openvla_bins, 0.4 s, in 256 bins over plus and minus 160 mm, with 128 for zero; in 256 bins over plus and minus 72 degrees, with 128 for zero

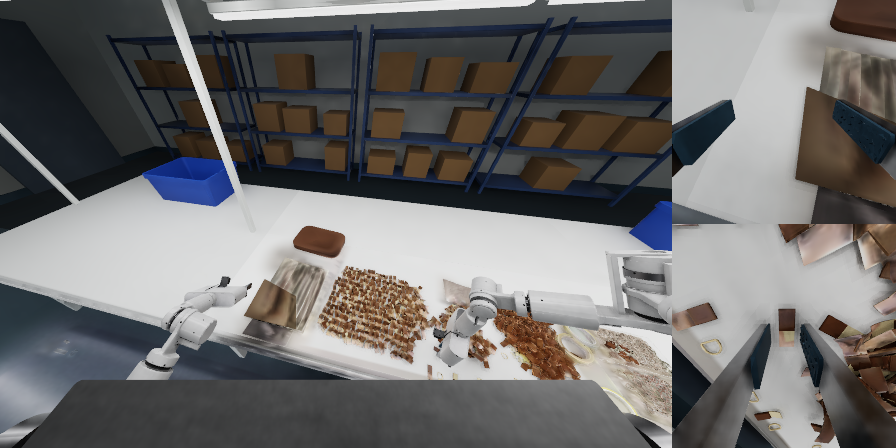R 395 475 705, 0 78 63, 57 -51 64, 27. L -416 261 791, -2 8 100, 100 2 2, 94. Base. Camera 830, 0 -78 -63

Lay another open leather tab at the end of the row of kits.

128 129 132 128 129 129 39 128 128 128 128 128 128 255 128 128 128
